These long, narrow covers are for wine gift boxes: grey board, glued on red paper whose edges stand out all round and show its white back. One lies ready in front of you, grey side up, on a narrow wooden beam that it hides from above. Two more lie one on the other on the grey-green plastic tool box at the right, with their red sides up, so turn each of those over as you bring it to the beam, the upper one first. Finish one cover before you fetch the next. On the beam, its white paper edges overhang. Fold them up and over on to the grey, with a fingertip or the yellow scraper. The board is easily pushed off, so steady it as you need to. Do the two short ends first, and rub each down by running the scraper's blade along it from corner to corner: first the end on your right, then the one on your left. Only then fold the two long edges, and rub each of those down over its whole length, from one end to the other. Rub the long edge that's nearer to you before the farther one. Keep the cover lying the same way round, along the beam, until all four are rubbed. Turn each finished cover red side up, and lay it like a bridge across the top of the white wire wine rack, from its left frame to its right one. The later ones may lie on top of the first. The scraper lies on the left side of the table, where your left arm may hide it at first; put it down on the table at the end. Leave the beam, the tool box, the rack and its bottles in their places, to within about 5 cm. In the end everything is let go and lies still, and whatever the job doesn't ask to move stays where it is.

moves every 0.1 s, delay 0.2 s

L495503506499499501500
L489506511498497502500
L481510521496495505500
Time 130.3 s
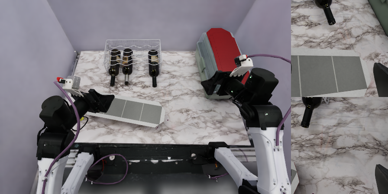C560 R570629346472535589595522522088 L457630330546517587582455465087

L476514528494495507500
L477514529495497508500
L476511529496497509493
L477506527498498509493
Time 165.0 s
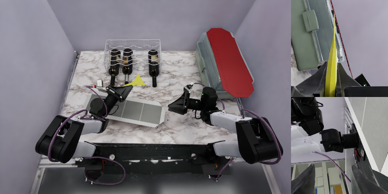C560 R530674335404515525516599500037 L479658358556483581512405472007

R502533487497495500500 L511497487510518515494
R498531493501496501500 L510499486510520517494
R497529495502497502500 L508500487511521519494
R497524494502497502500 L507500487512522520494
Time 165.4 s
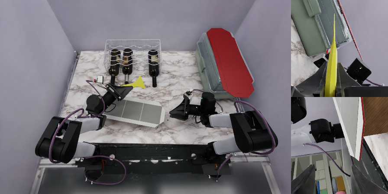C560 R532686331404518521517598495037 L480657357569484570519410461007

R494507497505498502500 L508501484512523521494
R490497500505498502500 L507504483511524522494
R483496499502498502500 L506505483511523522494
R477499501 L505506483510523522494
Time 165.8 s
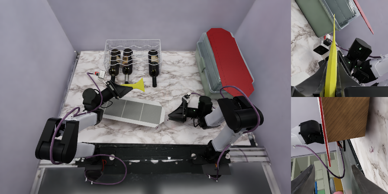C560 R531693331404517521517599497037 L481656355582490556527420446007

R478500503 L504508483510523521494
R481499506 L503509483509523521494
R488496509 L502510483508522521494
R493496508 L501510481507522521494
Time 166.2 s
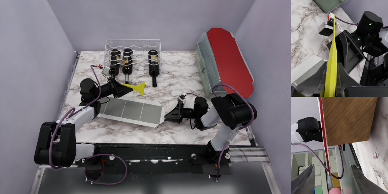C560 R525693330403517518516599498037 L481655353592501539530435430007

R496497505 L500510479507522521494
R497498503 L500512477506523521494
R497498502 L500515474505523520494
R497498502 L501519472503524521494
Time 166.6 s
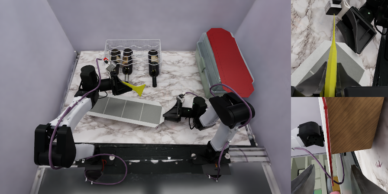C560 R524693331403516520516599498037 L481654354595516526530453417007

R497498501 L501520470502524521494
L502517467502525521494
L500515468503523521494
L499514468503522521494
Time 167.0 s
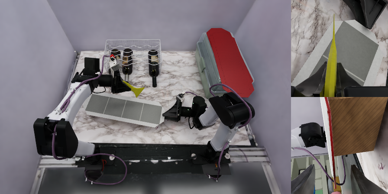C560 R523692332403516520515599498037 L481656353594533512523469408007

L498513469503521521494
L498510471503521521494
L497509473503521521494
L496508474503520521494
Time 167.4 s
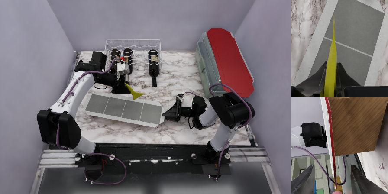C560 R523692332403516520515599497037 L481658349586551500510483402007

L495508475503520521494
L495507475503519522494
L495506476503519522494
L494506477504519522494
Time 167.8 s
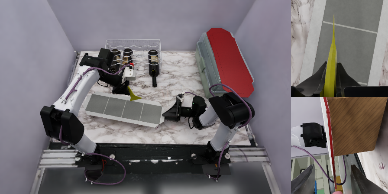C560 R523692332403516520515599496037 L480659347573568492494495400007

L493506478504519522494
L492507479504518522494
L492512480502516521494
L492517481501514519494
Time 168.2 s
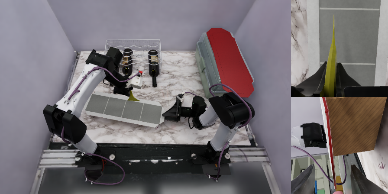C560 R523693332403516520516599496037 L480659345557581490477504403007

L492521483499510514494
L493524485496506510494
L493525484494504507494
L496520486495503505494
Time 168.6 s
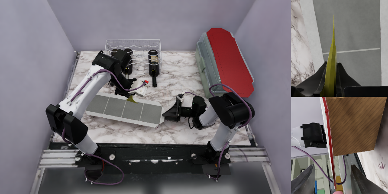C560 R523693332403516520516599496037 L479663343544589489466506406007

L499516487496503503494
L500510486496502502494
L500509486495502501494
L500509485495502501494
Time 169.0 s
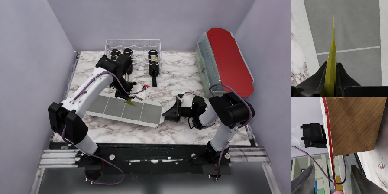C560 R523693332403516520516599496037 L478669343541590489465504406007

L499510484495502501494
L499510484495501501494
L499506484495501501494
L500502484495501501494
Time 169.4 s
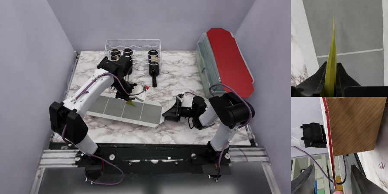C560 R523693332403516520516599496037 L478671343541590488465504407007

L499500484495501501494
L499500483495501501494
L499500483495501501494
L499500483495501501494
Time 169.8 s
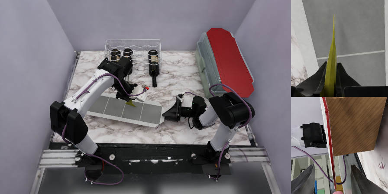C560 R523693332403516520516599496037 L478672344541590489464505407007

L498500484495501501494
L498499487496500501494
L498499490496500501494
L499500493497500500494
L500500496
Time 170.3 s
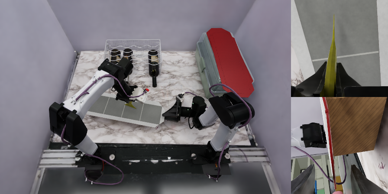C560 R523693332403516520516599496037 L478672341540591487463503407007

hold
hold
hold
hold
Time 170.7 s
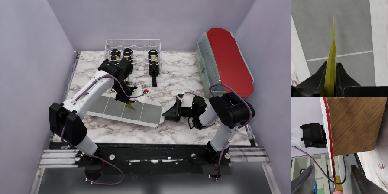C560 R523692332403516520516599497037 L478672340539591485463501407007

hold
hold
hold
hold
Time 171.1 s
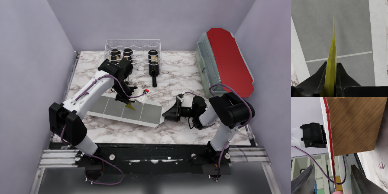C560 R523692332403516520516599497037 L478672339540590485463501407007

hold
L500502501
L499504501
R500501500 L500508501
L500510502
L501512503
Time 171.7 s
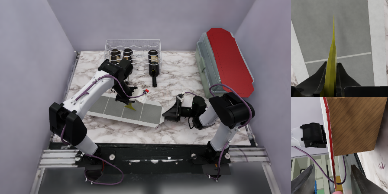C560 R523692332403516520516599497037 L478673339540590483463499407007

L501512505
R500494500 L500513504501500500494
R500487500 L499512504501500502494
R500481500 L499511504
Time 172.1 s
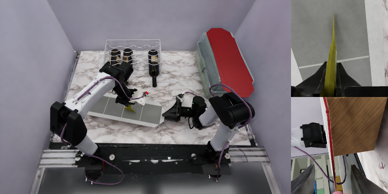C560 R523692332403516520516599497037 L477676338539590483463498407007

R500479500 L499511504
R497486499497500499500 L499510504
R494491499495500498500 L499510504
R489497500495500498500 L499510504
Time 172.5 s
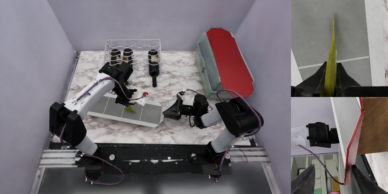C560 R523685332403514520514599502037 L477676338540590483463499407007

R486500502495500499500 L499510504
R485504504495501499500 L499510504
R485507505495502499500 L499510504
R488509506495502499500 L499510504
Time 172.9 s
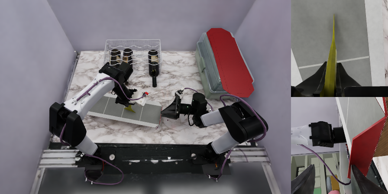C560 R519683332403514519515599502037 L477676338540590483463499407007

R491509505496502500500 L499510504
R495506505496502500500 L499510504
R497504504497502500500 L499510504
R503502505497502500500 L499510504
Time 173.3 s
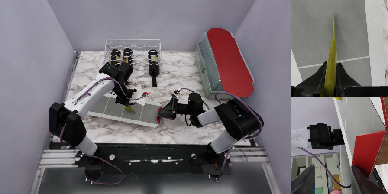C560 R516685332403515518516599499037 L477676338540590483463499407007

R508501506 L499510504
R518501511499501501500 L501506505501500501494
R527500514500499501500 L502501506502500499494
R531501522505496503500 L502497506
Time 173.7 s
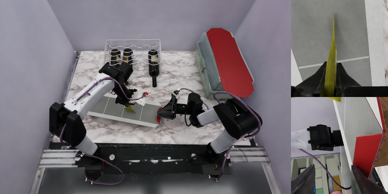C560 R516685333403515519515599499037 L477676338540590483463499407007

R528504525508492504500 L502494506
R523509526511488505500 L505486505
R520512526513487505500 L508479505
R517515520513488505500 L517477506505500499494
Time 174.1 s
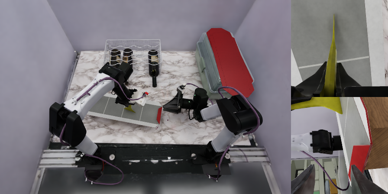C560 R525685343403511520512599506037 L477676338540590483463499407007

R514518513512490505500 L524481502505500499494
R510520504507492503500 L531491499505500500494
R507519498504494502500 L535494501506499500494
R502510498502496501500 L538495507509498500494
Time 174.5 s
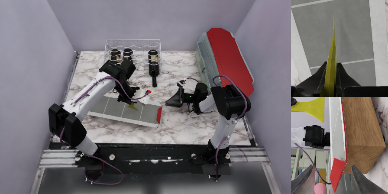C560 R528690350401505512507598518037 L483671337541590485461502408007

R498506499502498501500 L540495511510497500494
R490504502 L541496513511496499494
R483505503 L541497514512496499494
R477505504497500500500 L542496515512496499494
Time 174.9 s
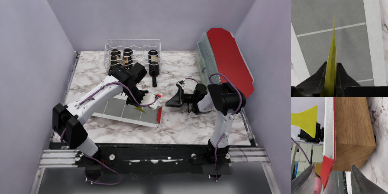C560 R528691351401503510506597523037 L494671334542590488460506409007

R475506505496501500500 L543495515513496498494
R476507507495502500500 L544494516513496498494
R477509508495503500500 L544495515513496498494
R481509508494503500500 L543493516513496497494
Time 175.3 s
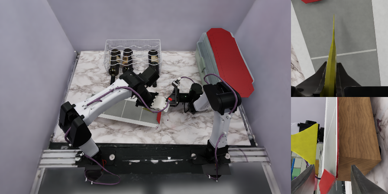C560 R520691351400503507504597525037 L506672333542591494460513409007

R486509506495503499500 L540493516513496497494
R492508506495503499500 L533493516511496497494
R496507505495503499500 L529492516511496497494
R499508504495502499500 L526492515510496497494
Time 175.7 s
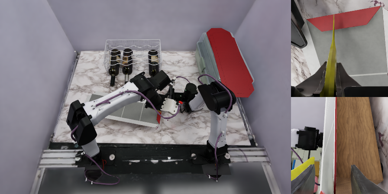C560 R515691352400502507504597525037 L516672333542591500460519410007

R500509502494502499500 L524492514509496497494
R500509501494502499500 L522492513509497497494
R500509501494502499500 L521492514508497497494
R500508501495501499500 L518492514508497497494
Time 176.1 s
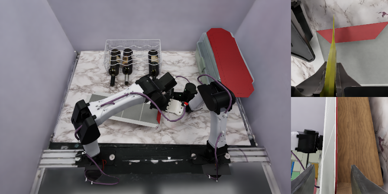C560 R515691353400502508504597525037 L520672333543590503461522411007

R500505500496501499500 L518492513508498497494
R500502500 L518492513508498497494
L518492512508498497494
L517492513507498497494
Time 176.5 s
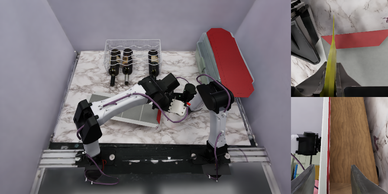C560 R515693353401503510505598521037 L523672333543590505461524411007

L514492513507498498494
L512492513506498498494
L511492512506498498494
L510493511506498498494
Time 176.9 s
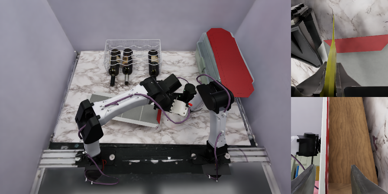C560 R515693353401504510506598519037 L524672334544590506461525411007

L509493511505498498494
L509494509505498498494
L506495507504499498494
L504498504
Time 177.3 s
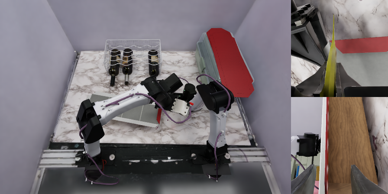C560 R515693353401504510506598519037 L526671336544589509462528412007

L502499502
hold
hold
hold
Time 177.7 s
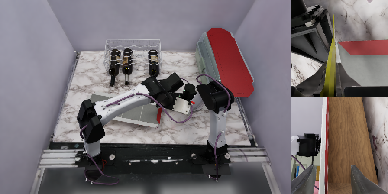C560 R515693353401504510506598519037 L527670337545588512463530412007

hold
R500499499501499501462 L500505499
R500499499501499501462 L500508499
R500499500501500500475 L499513499
R501504500 L498519498
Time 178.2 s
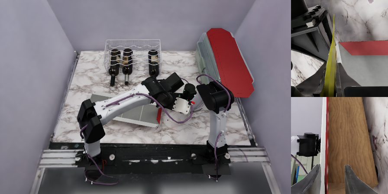C560 R514692353400503509505598521002 L527670337546588512464531412007

R501506500 L496524497
R501506500 L496523497
R501506500 L496522496498500502494
R501506500 L495523495497500503494
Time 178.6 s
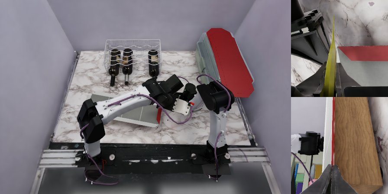C560 R514691353400502509504598522002 L528675337545588512463531412007

R501506500 L494521494496500503494
R501506500 L494521492495500504494
R501506500 L493518487494500504494
R501506500 L492517482493501504494
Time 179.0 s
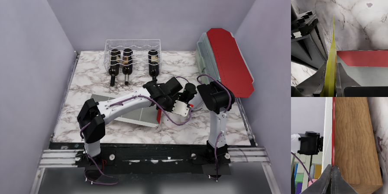C560 R514691353400503509505597522002 L528677337546588512464531412007

R501505500 L490517471493501504494
R501505500 L487516460493501504494
R501505500 L483515450492501505494
R500504500 L481513442490500505494
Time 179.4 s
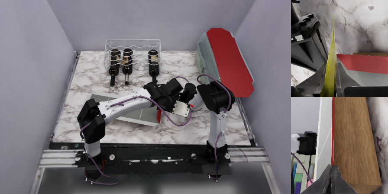C560 R514692353400503509505597522002 L529678337546587515464534413007

R500504499 L478514437488500506494
R501503499 L474516439487499507494
R500504499 L472517445488498507494
R500505500 L473514451490498507494
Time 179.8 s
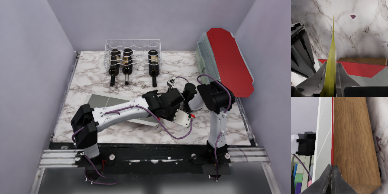C560 R514691353400503509505597522002 L528678323548587513461534414007

R501505500 L473515456491497507494
R501505500 L475515462492497507494
R500505500 L475515470493497507494
R500505500 L476512478494497507494
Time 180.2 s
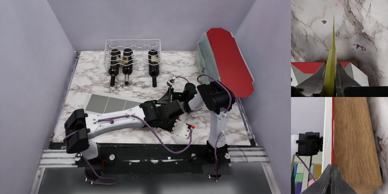C560 R514691353400503509505598522002 L526679312548587510461531413007

R500505500 L481503488497497504494
R501505500 L486495493500498501494
R500505500 L488483498502498499494
R501505500 L489474501505498498494
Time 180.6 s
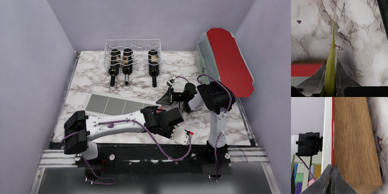C560 R514691353400503509505598522002 L524681307544590507461526412007

R500505500498500500537 L487470502504497499494
R500505500498500500537 L487467502503497499494
R500504499499500500531 L475468506500495498494
R500495500502499502500 L461471510498492499494
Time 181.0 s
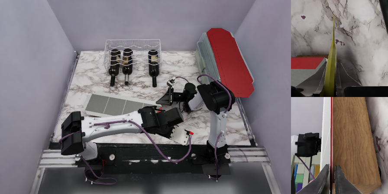C560 R515694353401505510507598518036 L523676307545589510462529412007

R500489500505499503500 L461479509498492500494
R502488500505499503500 L455488511496490500494
R505489501505499503500 L451499510495490501494
R507491501504499502500 L444507511493489502494
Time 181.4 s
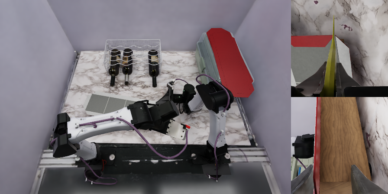C560 R515695353401506510507598517038 L517667311549586514470532410007

R506492499503499502500 L453506507494491502494
R512493498502498501500 L456504505494492501494
R517493498502499501500 L456505504493493501494
R522493499503498501500 L448508507492491501494
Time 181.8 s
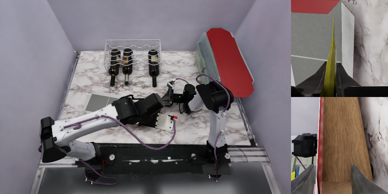C560 R515695353401505510507598518038 L504666316547586518480530407007

R518492498503498501500 L455507505493493501494
R518489497504497502500 L457506502493494501494
R518487495504497502500 L457507501493495501494
R521485495504497501500 L451510504492494501494
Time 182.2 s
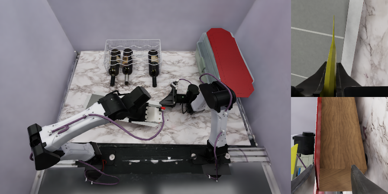C560 R521696353401505511507598516038 L493666320547586520492526404007

R518484497505497501500 L458510501493496501494
R513476497505497501493 L460508499494497501494
R510471495504497501493 L460508499493498500494
R510467493502497500494 L454510501492496500494
